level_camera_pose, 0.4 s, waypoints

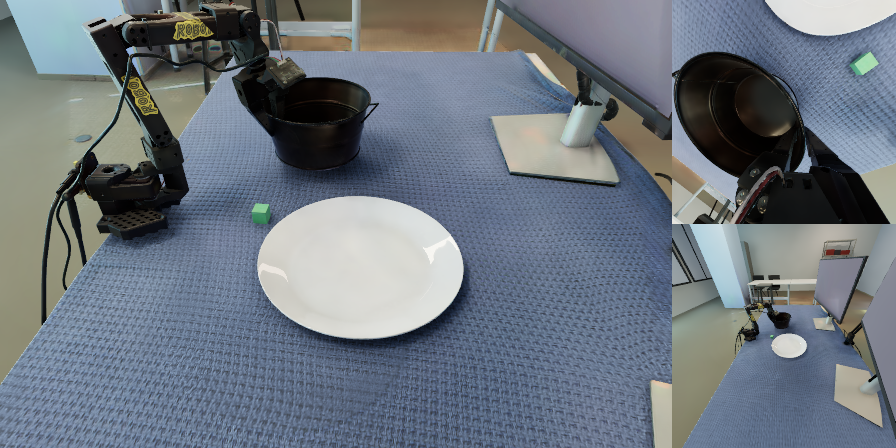R -90 298 611, 17 98 8, -77 18 -61, 3. Camera 388, -1 63 78, 100 2 0
R478575403517598508423518439003

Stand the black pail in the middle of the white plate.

R488570382520598501405519476000
